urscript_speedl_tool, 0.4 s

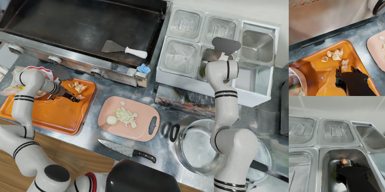R 353 670 420, 34 77 54, 92 -14 -38, 44. L -402 857 320, 11 98 13, 76 0 -65, 47. Camera 901, 0 93 36, 100 0 0

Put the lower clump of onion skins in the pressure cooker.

speedl(in_tool([0.018, 0.000, -0.044, 0.00, 0.00, 0.00]), a=5) # right
rq_move(73) # right
speedl(in_tool([0.000, -0.002, 0.040, 0.00, 0.00, 0.00]), a=5) # left
rq_move(64) # left
